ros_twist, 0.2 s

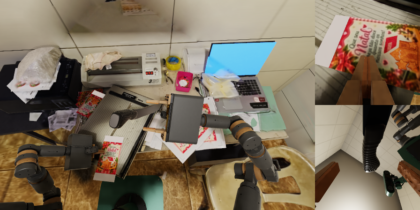R 316 -183 416, 2 98 20, -81 13 -57, 71. L 292 64 65, 13 -64 -76, -99 -12 -7, 0. Camera 137 -203 793, 49 -1 -87, -2 -100 0

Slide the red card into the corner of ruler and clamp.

right_twist: {linear: {x: 0.000, y: 0.000, z: 0.000}, angular: {x: 0.00, y: 0.00, z: 0.00}}
right_gripper: {position: 0.072}
left_twist: {linear: {x: -0.074, y: 0.002, z: -0.014}, angular: {x: -0.17, y: 0.24, z: 0.15}}
left_gripper: {position: 0.000}
